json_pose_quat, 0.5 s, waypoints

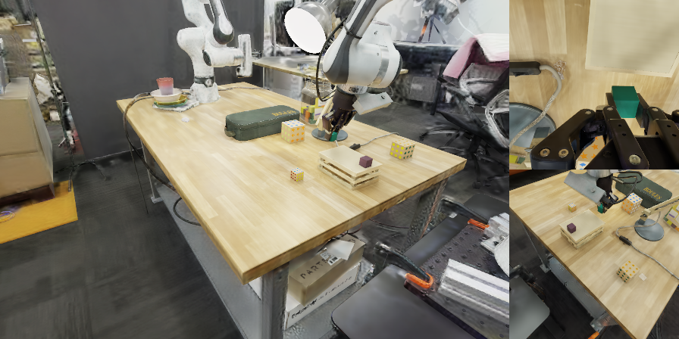R 580 -143 102, 27 -1 -96, 1 100 0, 25. Camera 16 563 460, 72 -50 -49, -58 -82 -1
{"arm": {"position": [0.580, -0.143, 0.102], "rotation": [0.139, 0.005, 0.990, -0.003], "gripper": 0.025}}

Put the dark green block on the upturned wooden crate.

{"arm": {"position": [0.531, -0.128, 0.095], "rotation": [0.137, 0.048, 0.989, -0.007], "gripper": 0.000}}
